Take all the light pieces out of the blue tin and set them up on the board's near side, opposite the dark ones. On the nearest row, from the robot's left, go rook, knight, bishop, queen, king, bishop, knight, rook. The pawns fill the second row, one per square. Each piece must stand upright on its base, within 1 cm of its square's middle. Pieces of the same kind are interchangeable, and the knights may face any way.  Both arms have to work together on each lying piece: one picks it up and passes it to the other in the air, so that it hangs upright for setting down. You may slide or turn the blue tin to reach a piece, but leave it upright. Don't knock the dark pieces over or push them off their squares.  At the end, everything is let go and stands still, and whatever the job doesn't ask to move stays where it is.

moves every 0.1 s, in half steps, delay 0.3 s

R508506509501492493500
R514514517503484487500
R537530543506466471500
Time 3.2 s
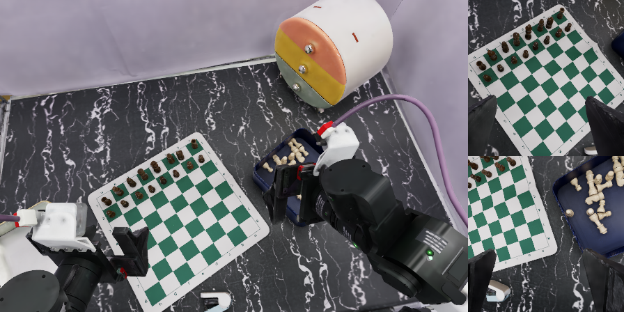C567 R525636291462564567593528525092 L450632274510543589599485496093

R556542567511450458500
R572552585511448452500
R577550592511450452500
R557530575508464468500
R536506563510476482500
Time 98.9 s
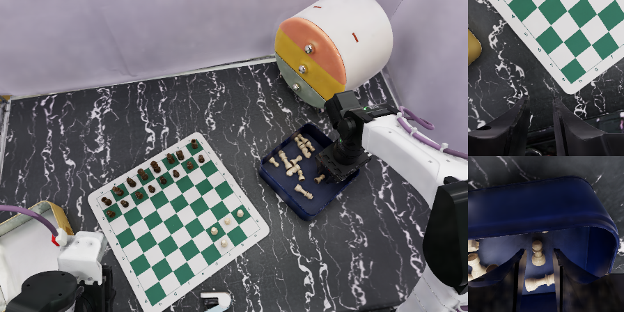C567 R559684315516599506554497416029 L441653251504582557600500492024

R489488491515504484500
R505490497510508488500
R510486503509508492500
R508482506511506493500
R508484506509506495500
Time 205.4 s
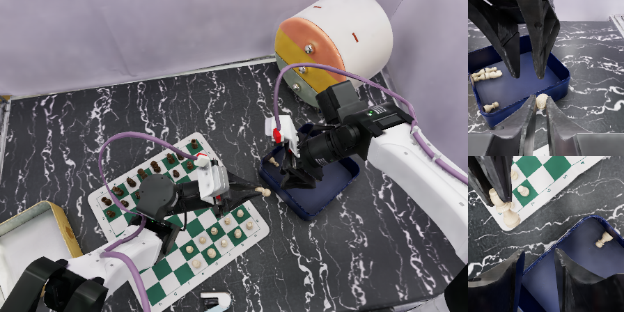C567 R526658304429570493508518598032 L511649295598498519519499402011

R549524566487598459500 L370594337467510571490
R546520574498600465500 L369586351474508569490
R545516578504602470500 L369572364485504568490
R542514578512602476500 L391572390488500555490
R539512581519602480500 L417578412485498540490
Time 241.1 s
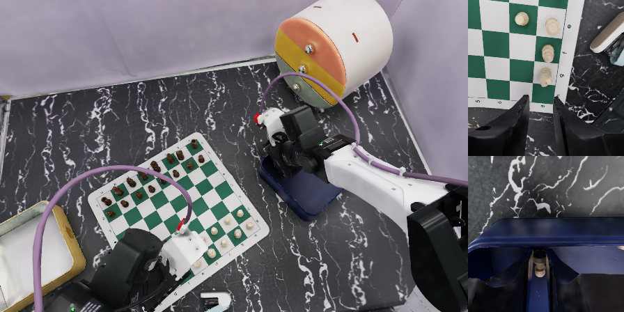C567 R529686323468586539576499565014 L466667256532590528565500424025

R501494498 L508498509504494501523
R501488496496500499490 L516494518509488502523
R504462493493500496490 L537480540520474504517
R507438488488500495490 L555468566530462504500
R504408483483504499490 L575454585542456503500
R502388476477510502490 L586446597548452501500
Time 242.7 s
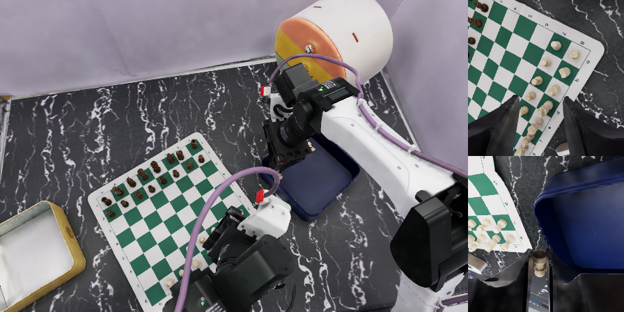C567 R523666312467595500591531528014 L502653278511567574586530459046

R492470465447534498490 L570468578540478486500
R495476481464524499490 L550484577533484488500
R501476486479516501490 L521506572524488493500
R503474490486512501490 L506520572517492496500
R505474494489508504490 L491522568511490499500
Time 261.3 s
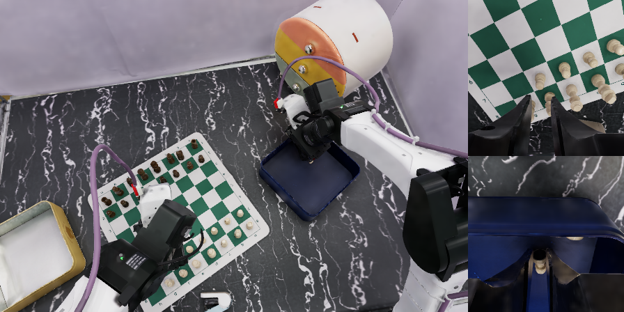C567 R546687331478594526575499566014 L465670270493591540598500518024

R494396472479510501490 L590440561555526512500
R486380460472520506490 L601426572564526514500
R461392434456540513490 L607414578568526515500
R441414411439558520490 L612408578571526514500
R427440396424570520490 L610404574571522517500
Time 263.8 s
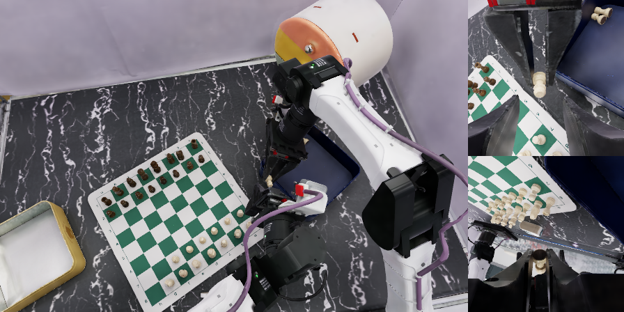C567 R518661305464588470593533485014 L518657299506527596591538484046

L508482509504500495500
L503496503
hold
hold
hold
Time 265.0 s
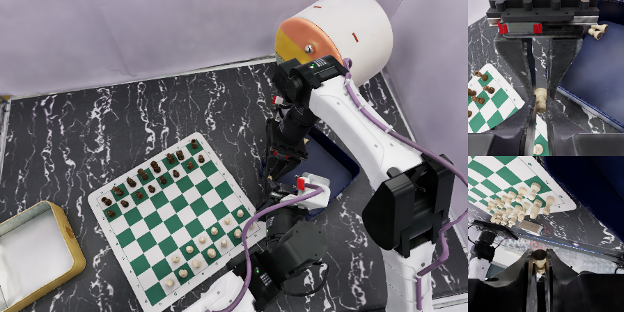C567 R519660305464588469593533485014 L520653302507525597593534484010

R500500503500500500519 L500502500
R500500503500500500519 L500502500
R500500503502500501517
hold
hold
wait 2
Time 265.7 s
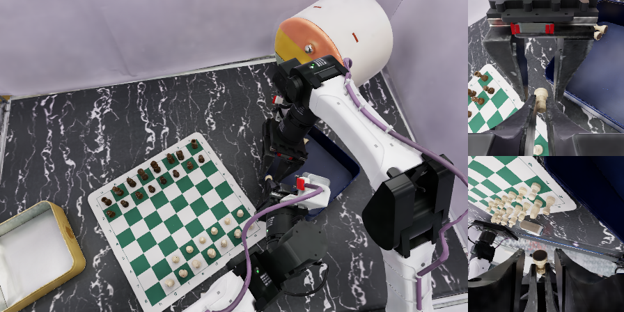C567 R518660305464588469593533485032 L520653302507524597593534484010

R506496505 L499498489
R510492510 L499492479497500503491
R517488530516492506500 L484496453487498500491
R527488546529486508500 L467498429478496498491
R534500572558478514500 L431508407461492491491
R535502599587472520500 L406510394447490482491
R537496600603466520533 L383516394438488475491
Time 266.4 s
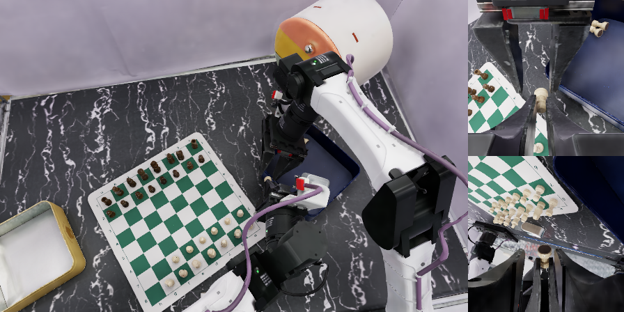C567 R518659307462588473593536488032 L519655300507527596592535484010

R535478606616464520533 L369532395431486474491
R532470609619464515524 L359546400427484479491
R535474606619466510500 L359552397426484483491
R536476604618468504500 L364550394426486486491
R539474604618472501500 L366546392428486487491
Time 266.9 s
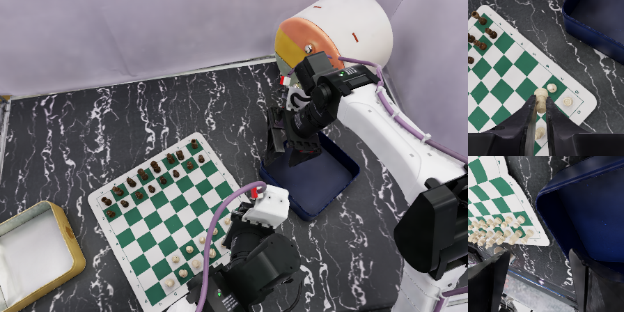C567 R526662317455589502588544518064 L502656285507553585596519480010

R539464604619474497500 L370540396432484485491
R539454607623478495500 L377538401433482484491
R533462599610484495500 L385544416445480488491
R526472588598490497500 L397550431454482493491
R515506567568496496500 L427562450470488496491
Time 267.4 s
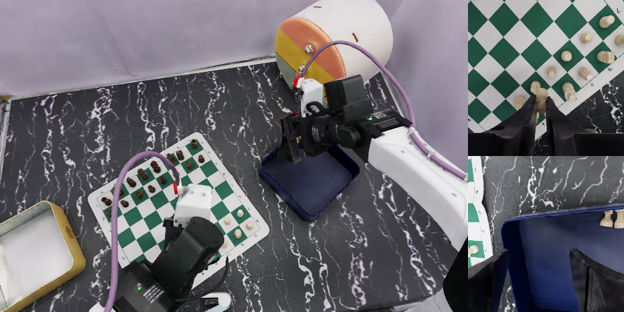C567 R534665327447573543579523557065 L473663272505582557599502489010

R510534544542498496500 L459566469481492498491
R503538531524500496500 L480556474488498498491
R501546521511500496500 L492544478492502501491
R501532514508502496500 L496528483493502502491
R503514513510502498500 L496518486494502501491
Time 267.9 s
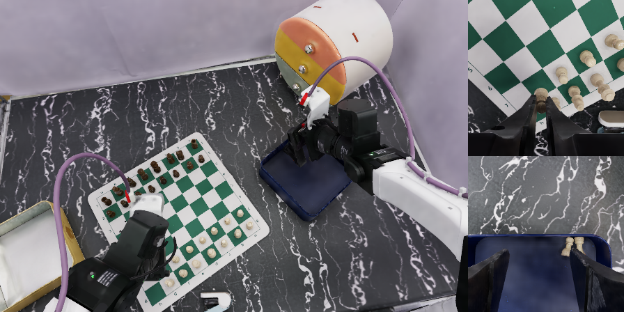C567 R536670334445558560576503565065 L459673266501591540600498501010

R504502514510502498500 L496510489
R504500514510502498500 L497508487
R504502511508502496500 L496508486
R504502511508502496500 L496508486
R504502508507502498500 L495506488
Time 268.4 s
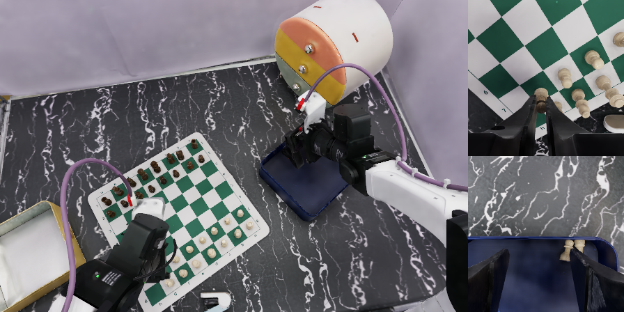C567 R537675335445558561575503566065 L458677265502592539600497501010

R503504505 L496502489
R502504501 L498500493
L498500493
L497500495
L498500496
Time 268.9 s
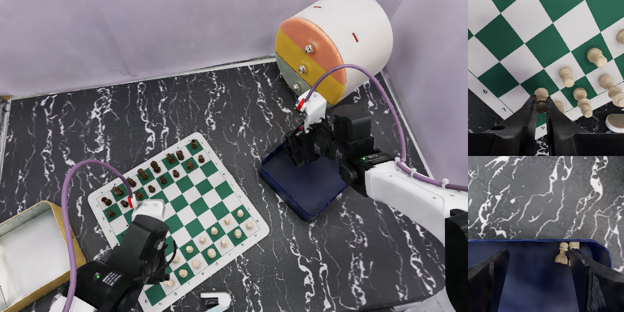C567 R537675336447556563576499565065 L458678264502592538600497501010

hold
hold
hold
hold
hold
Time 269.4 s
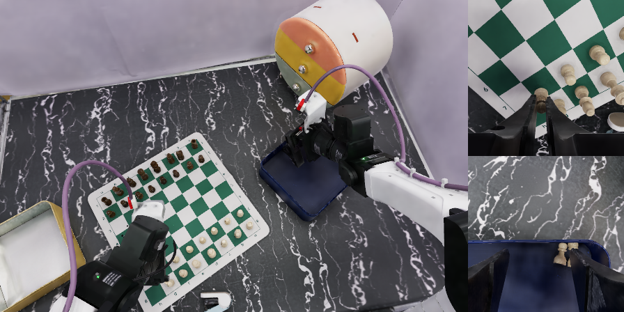C567 R537675336447556564576499565065 L458678263502593537600498501010

R498508499 L500496500505500497491
R497516500 L500492500511500493491
R497526497 L502492501511500493491
R498532496496500499500 L504490511509500495491
R498524496 L508498519509498495491
R497508500 L508510522508498496491
R496498502 L506518515505498497491
R495496503 L504524511501498498491
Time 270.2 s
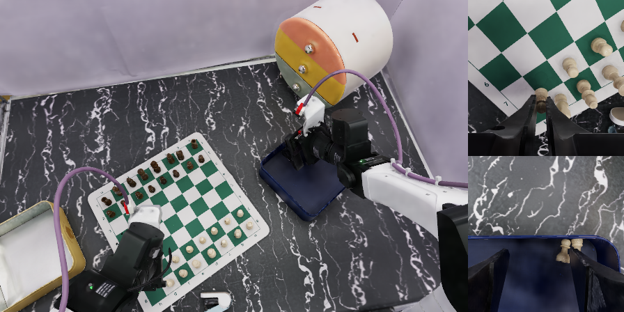C567 R538679335447558562576500565065 L457678261503592539600496500010

R496498502 L502520510
R496498502 L502516510
R496498502 L502510510
R496498502 L502506510
R496502502 L502506510
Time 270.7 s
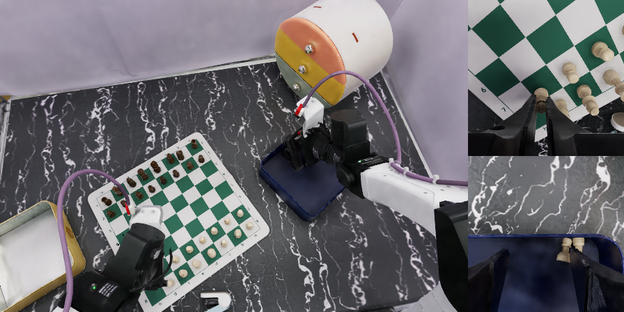C567 R538680335447558562576500565065 L457680262504592540600496500010

R497504503502500501500 L502506510
R499512504 L504510511
R499518504 L505510509503500500491
R500522500 L503510505
R501520498 L502510501
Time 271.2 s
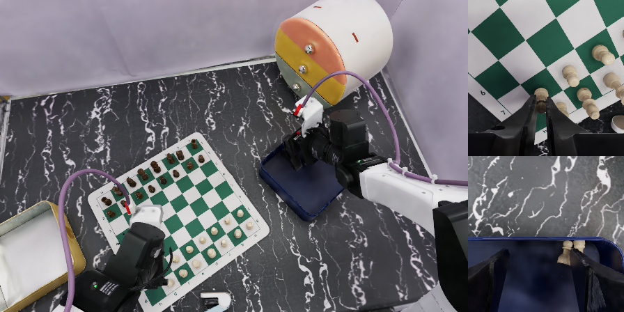C567 R537680336447557562576499565065 L457681263504591540600495501010

R501510498 L500508500
L500504500
hold
hold
hold
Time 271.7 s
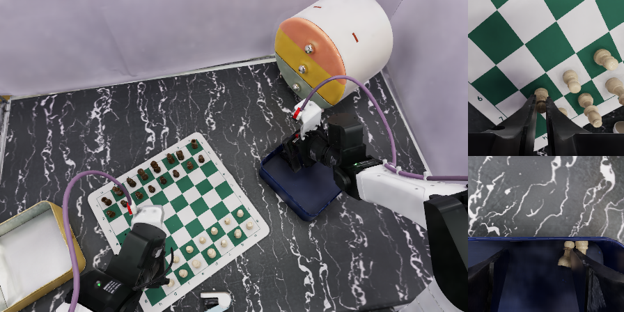C567 R537683336447557563576499565065 L458683263504591541600495501010

hold
R501502498497500500463 L502500501500500500514
R500502500497500500463 L502500501500500500514
R501504498497500500473 L502500501500500500512
R500504497
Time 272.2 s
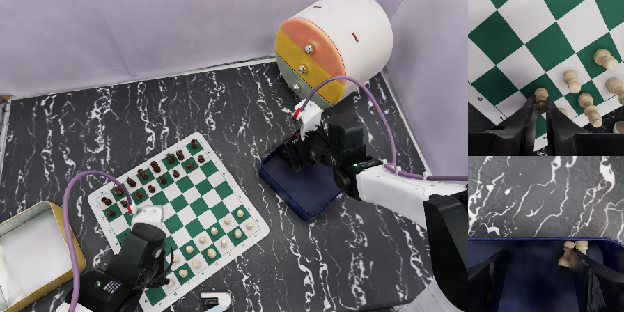C567 R537683336447557563576499565060 L458683263504591541600495500010

R500504497
hold
R500504497
R501498496 L498490496496500502500
R502492491493500499500 L497480495493500502500
R505476488490504497500 L496454492492500504500
R510462485485506496500 L498428496492500504500
R519450495487522494500 L505418509500500500500
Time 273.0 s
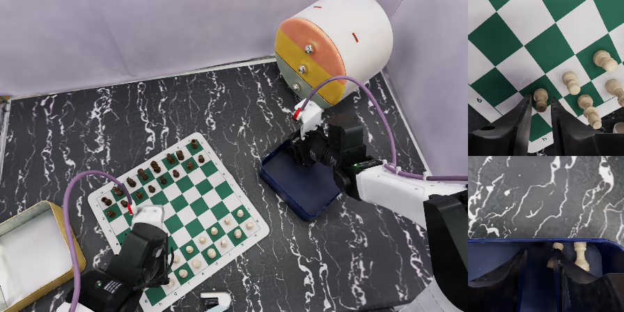C567 R537683336447556563576499565028 L458683263504591541600495500020

R529436508492538494500 L509420518508500496500
R526440522498542493500 L507444511508500496500
R517448527504540495500 L503462505505500497500
R508458525507528498500 L502474501
R503464521510518500500 L502476504
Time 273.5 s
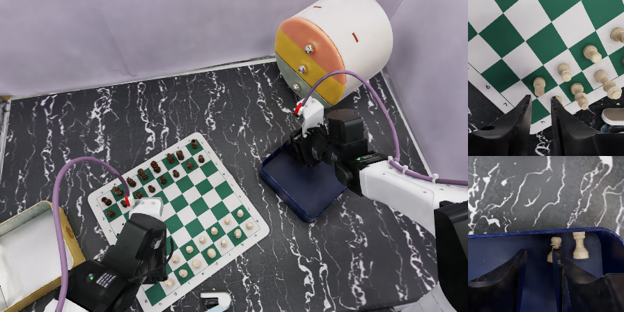C567 R539682334454565561581503558028 L458674264503592539600496501020

R503462521512512502500 L503474505
R501460521513508500500 L505474507505500497500
R498460522513504500500 L505476507505500497500
R496460520513504500500 L503484505
R496460520513502500500 L502494501
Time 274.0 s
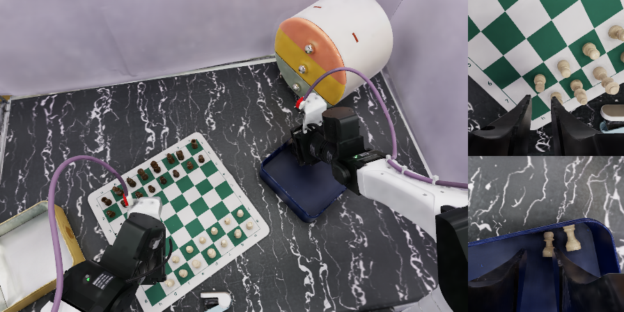C567 R541681334464568564588502547028 L458673264503592539600496501020

R495462519512502502500
R497466516512502502500
R497472510509500502500
R498480506506500502500
R496490505
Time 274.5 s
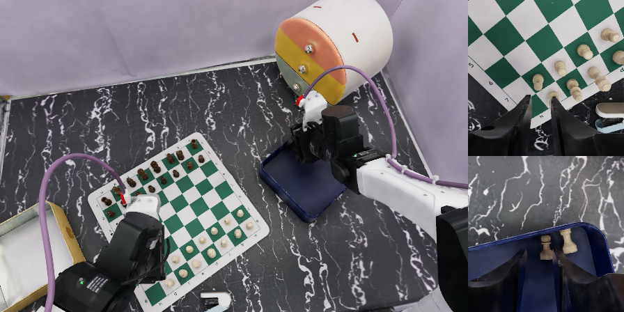C567 R541680336465567566589501546028 L458670265504591541600495501020

R497498503
hold
hold
hold
hold
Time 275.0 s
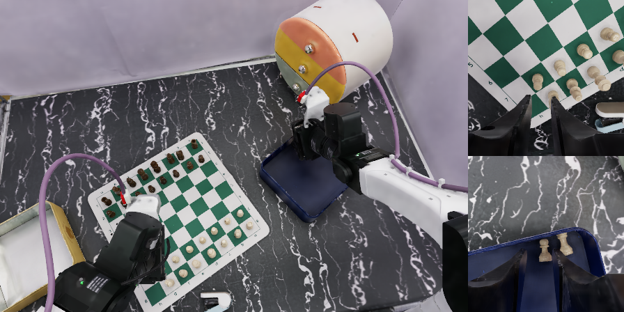C567 R541676337465564568589500546028 L459670265505591541600495500020

hold
R500504500
R512504492498490499493
R524504486498480499493
R524504486498482499495
R521504487498486499500
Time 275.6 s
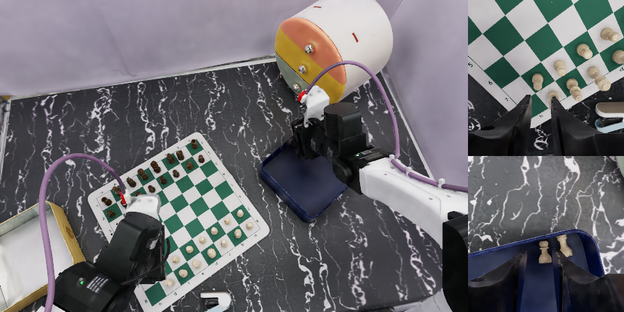C567 R541676337465564569589500546026 L459670265505591541600495500020

R513514485498490499500
R507524482498492499500
R511534480497494497500
R512542479494496495500
R512538479493496496500
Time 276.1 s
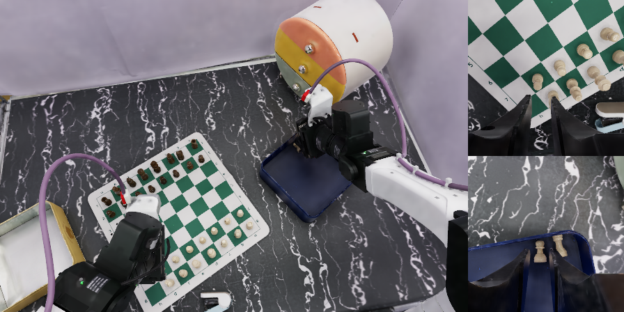C567 R542675338460562567586500551022 L459670265505591541600495500020

R512536482493496496500
R512536482493496496500
R512536482493496496500
R514536480491496495500
R512538479491496495500
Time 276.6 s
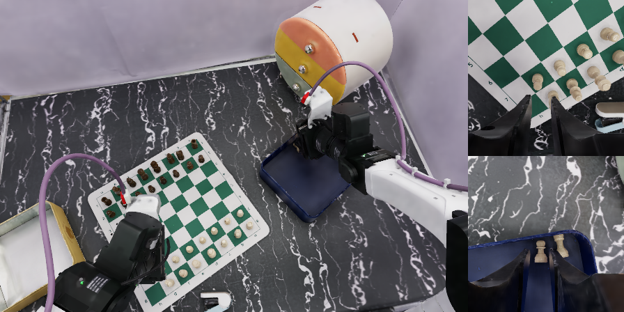C567 R542676337459561568586500552022 L459670265505591541600495500020

R512534482491498495500
R510526488493500496500
R505520497
R503518500498500499500
R500524500
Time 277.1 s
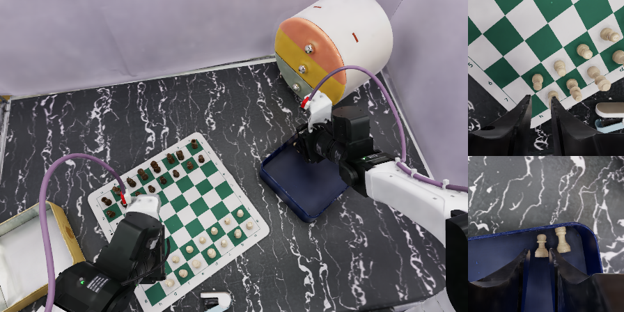C567 R543678336459563566585499553022 L459670265505591541600495500020

R499528504503500503500
R499526504502500501500
R499524502
R499510504
R498500506
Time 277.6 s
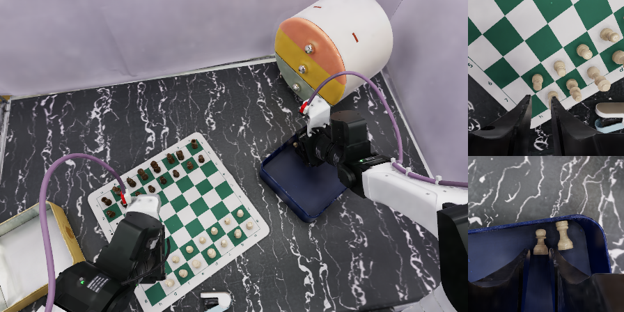C567 R543683335459565564585500553022 L459670265505591541600495500021

R498494506
R499496504
R497496503
R497498503
hold
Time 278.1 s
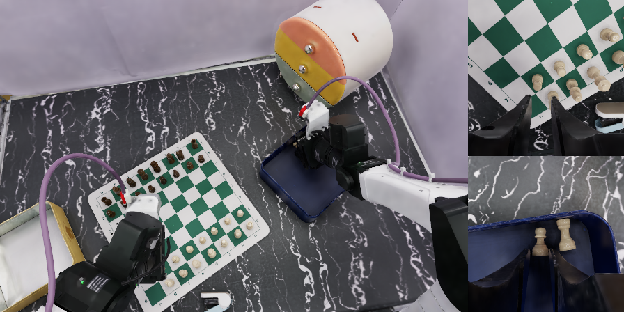C567 R543686335459565565584500553022 L459670265505591541600495500021

hold
hold
hold
hold
R500500500497502500478
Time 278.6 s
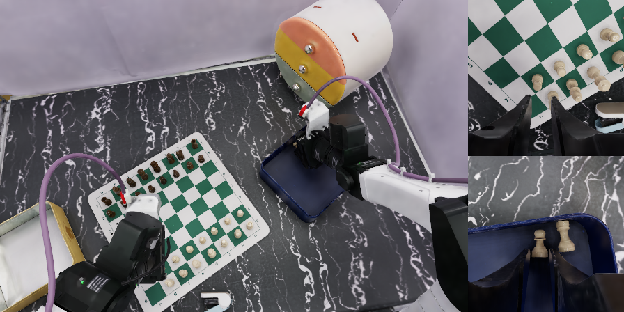C567 R543685335459564565584499554022 L459670265505591541600495500021

R500500500497502500478
R500498500497500500486
R500498500498500499486
R500498500498500499486
R501494498497500500490 L509498505499506494527
R503488497496500499490 L519496508497514487527
R509466486491500498490 L542486521496528473520
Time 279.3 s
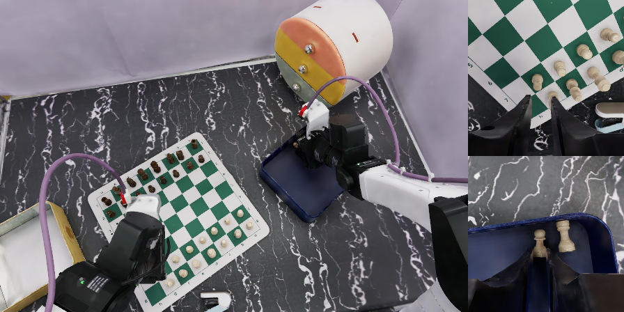C567 R543686335459564565584499554015 L459670265505591541600495500021

R513444477488500498490 L561476532496542461500
R522410464488500498490 L577462548501552449500
R529376459493498499490 L585456554504556441500
R529348462 L586454555509556438500
R530342460500496500490 L586452555511556436500
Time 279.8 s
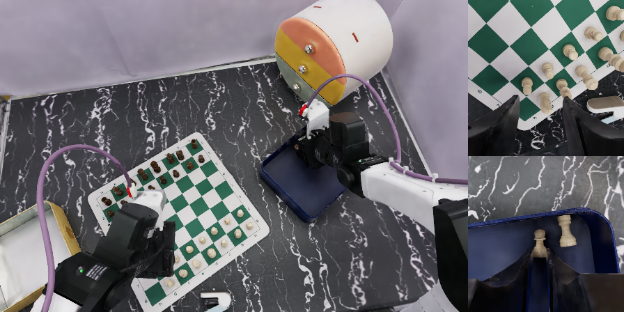C567 R544685333460568561585501553015 L463670267518591536598484491045

R518362450492488504490 L586450555516554436500
R505384440485480506490 L585444557519552436500
R477422424475462518490 L584442556522548432500
R453450412466448529490 L581436556523546431500
R434474407463434539490 L580434557529544430500
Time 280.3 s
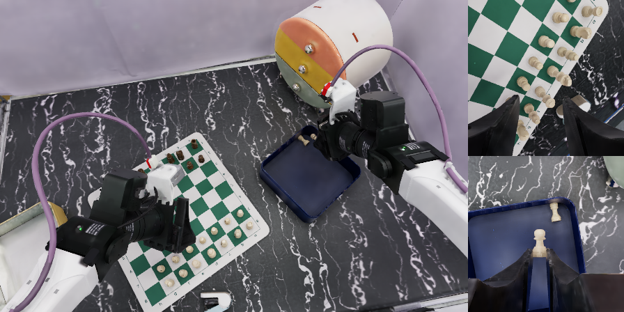C567 R549659328459568561585503553015 L475665279555579528582454467045

R423484408464428548490 L577430558534544430500
R419498413464426553490 L576426559538542428500
R420502411465428559490 L573420560541540428500
R420494414470430566490 L570414560542534426500
R421484417474434572490 L568408559544530427500
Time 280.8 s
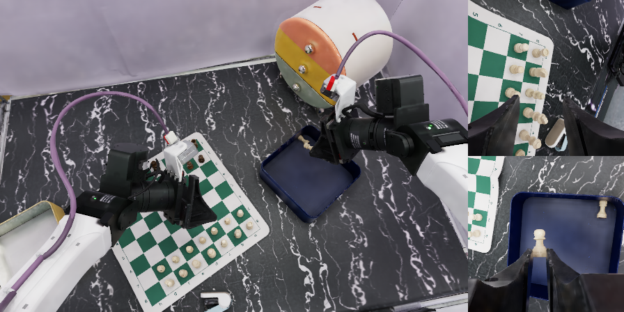C567 R540652316431566529560531574015 L489660291586547519549433444045

R428486423480442572490 L566412546541526431500
R435488428484450567490 L563422531538524435500
R448490444487464551490 L570456519525518451500
R456488462488476537490 L578486515516512464500
R472480477493486525490 L584492502512510476500
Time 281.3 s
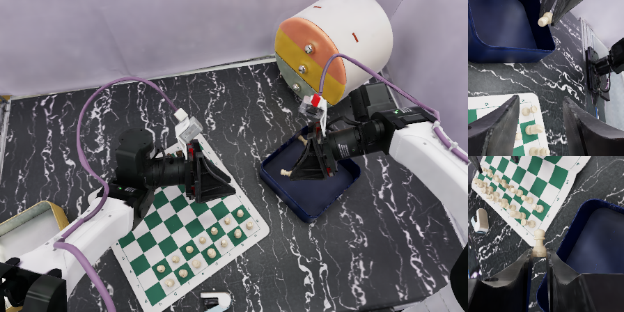C567 R529657305410544493522558579015 L499654303598513515520432429045

R481474485496492517490 L579488492509504486500
R487472487499494514490 L563474492510500490500
R487474487497496513490 L555474496511500493500
R489476488497496513490 L537484499507500495500
R489476488495496512490 L528492500
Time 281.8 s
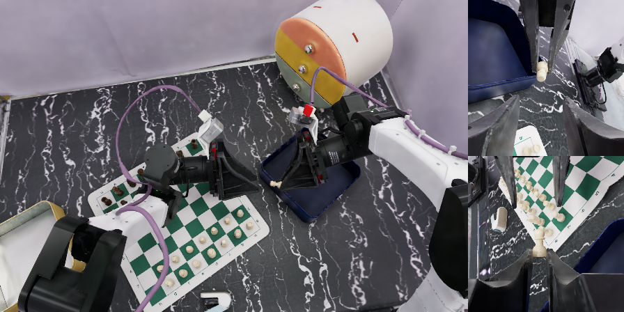C567 R525659301407531481505563577015 L513657303600496507503433426045

R490480490497496510490 L516496503
R494486492498498506490 L509496505
R497496495 L506494505
L506492505
L507494504
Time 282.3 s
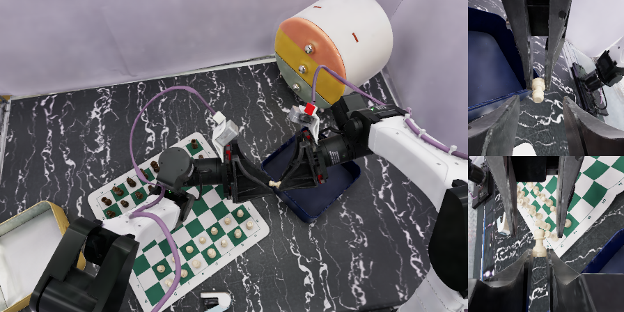C567 R523656300406526479500564577015 L519655302600494505500435424045

L507494504
L506494505
L503496505
L502496501
L500498500
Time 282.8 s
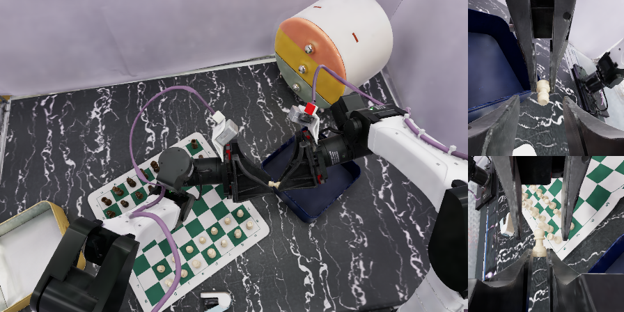C567 R523656300405525479500564577015 L519655302600494506501435424045

hold
hold
hold
hold
hold
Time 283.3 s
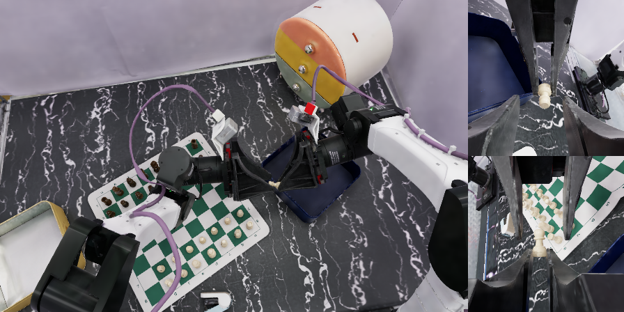C567 R523656300405525479500564576015 L519654303600493507501436423045

hold
hold
L501500498500500500460
L501500498500500500460
L500500497500500500465
L500502500500500500491
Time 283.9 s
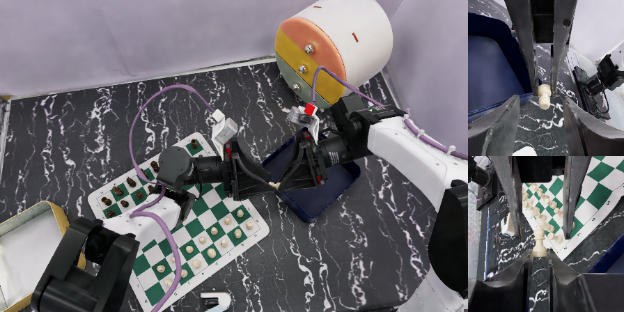C567 R523656299405525479500565576015 L519654303600493507501436423040

L500502500500500500491
L500502500500500500491
R501498498500500500519
R501498498500500500519
R500498497500500500517
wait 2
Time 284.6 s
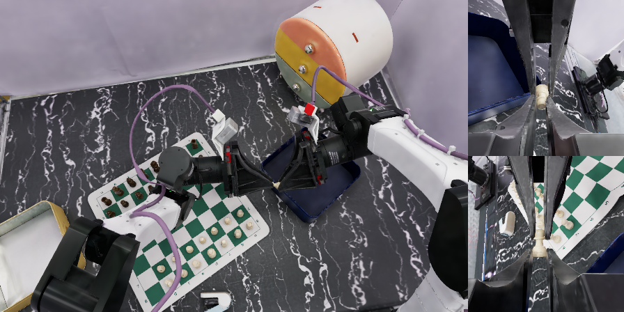C567 R523656300406525479500564577023 L519654303600493507501436424010

hold
R499496502
R508492506 L487498500
R514490511501502498500 L477494499500502503491
R531494528503508484500 L447506492500500513491
R543500548508514468500 L421516482500500526491
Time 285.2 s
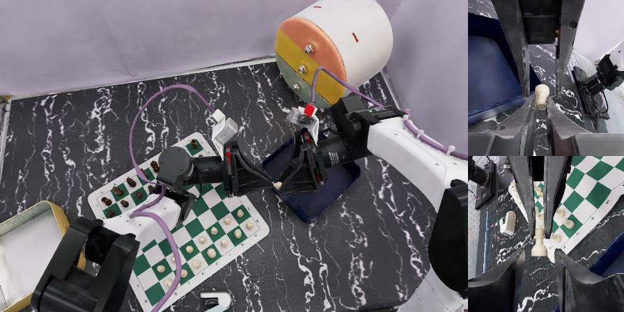C567 R523657299406525479500565576032 L519654303600493507501436423010

R555514584519530446500 L381538436499504548491
R562522610526544428500 L359540395502510567491
R562520620538554420500 L351532360509516580491
R561514628546558419500 L343542335508520592491
R561512630551562423500 L325558325507516602491
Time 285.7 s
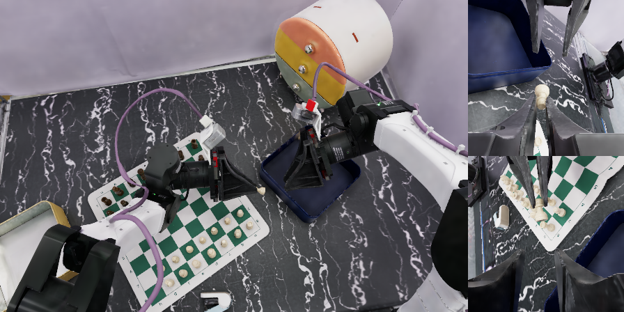C567 R528658303409539484514564576032 L509659301599506510512434426010

R559512626551564425500 L303558321507510612491
R559514623553568429500 L289548316512510618491
R563510622556570435500 L284536318515512621491
R568502623562572440500 L293532330516514616491
R567490627570572443500 L309536354514512609491
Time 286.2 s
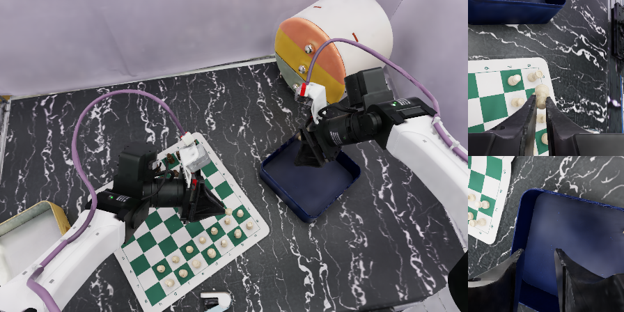C567 R537661319436574519558530576032 L491662289591540512533449420010

R547494616568558458500 L352550378503508585491
R527500605564546470500 L383560391495504566491
R516522578548530482500 L424568422494504542491
R513544557533522488500 L456566453499504523491
R514554540518516491500 L479558469497504510491
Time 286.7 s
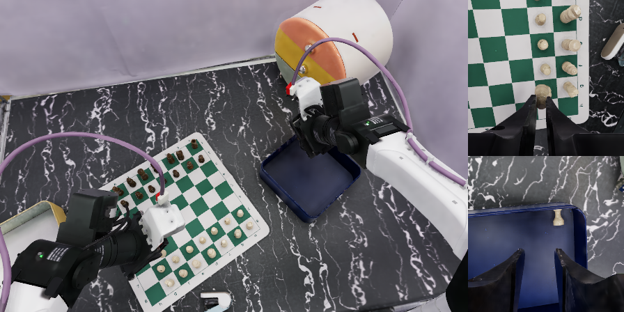C567 R544667332475580554581487557032 L461664266552583521551489414010

R515556525509512492500 L488548474495502503491
R511532524509510495500 L496528483
R507512526511510496500 L499516486
R506500531513508497500 L500510487
R504500529511508499500 L499508486
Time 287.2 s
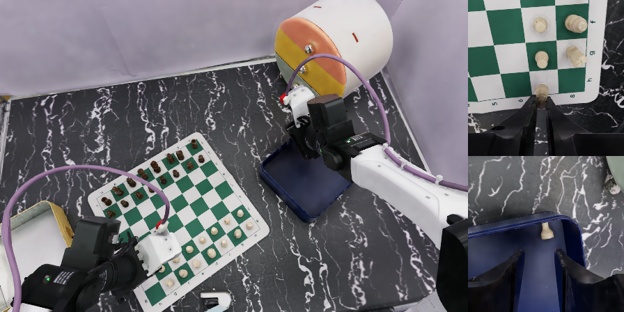C567 R545676335484576563584476550032 L453675258540590518551495414010

R504502529511508499500 L498508483493502499491
R506502528510508498500 L498508483493502499491
R505502525510506498500 L498508483493502499491
R503498518507506498500 L498506483493502499491
R501492514506504499500 L500504487
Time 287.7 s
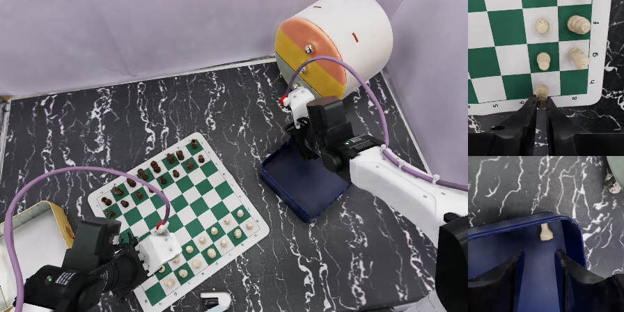C567 R546676336485575564584475548032 L453676258539590519551496414010

R500490510 L500502490
R498492506 L502500494
R496494505 L503498497
R496494505 L503498500
R497496503
